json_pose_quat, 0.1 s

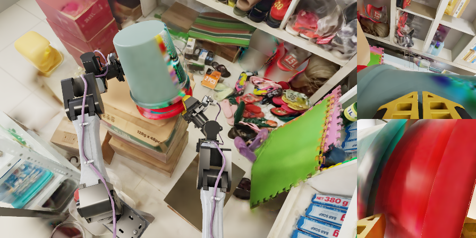R 468 245 -93, 22 96 20, 1 20 -98, 51. L 482 523 -72, 92 -39 -9, 21 26 94, 0. Camera 89 -9 702, 34 25 -91, 59 -81 0
{"right": {"position": [0.468, 0.245, -0.093], "rotation": [0.770, -0.628, 0.080, -0.073], "gripper": 0.051}, "left": {"position": [0.482, 0.523, -0.072], "rotation": [0.614, 0.540, 0.504, 0.276], "gripper": 0.000}}

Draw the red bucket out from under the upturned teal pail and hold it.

{"right": {"position": [0.467, 0.248, -0.102], "rotation": [0.760, -0.640, 0.095, -0.060], "gripper": 0.050}, "left": {"position": [0.482, 0.524, -0.072], "rotation": [0.613, 0.537, 0.509, 0.276]}}
